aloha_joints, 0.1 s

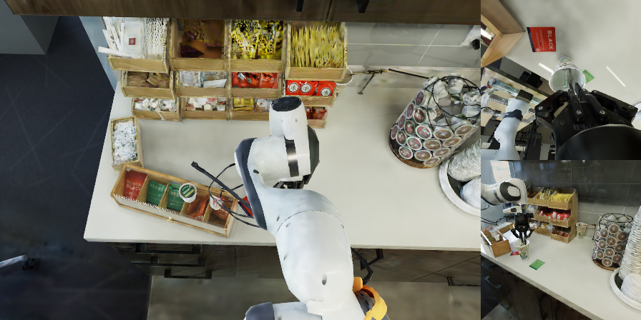R joints 7 10 -3 -111 -12 107 147, 530 -6 121, -23 -20 -95, 66 -75 -1, 13. Camera 126 120 1112, 45 4 -89, 10 -100 1
[0.118, 0.168, -0.045, -1.942, -0.201, 1.868, 2.561, 0.15]

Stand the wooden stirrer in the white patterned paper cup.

[0.122, 0.153, -0.044, -1.911, -0.199, 1.821, 2.556, 0.17]
